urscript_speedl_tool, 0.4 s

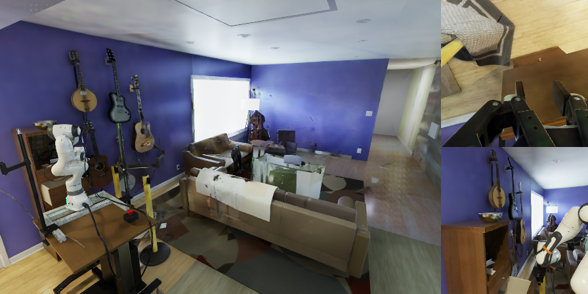R -1409 907 1982, -6 100 3, -74 -3 -67, 36. Camera 1016, 0 28 96, 100 0 0

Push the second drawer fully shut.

speedl(in_tool([-0.120, 0.028, 0.084, 0.15, -0.19, -0.37]), a=5)
rq_move(149)
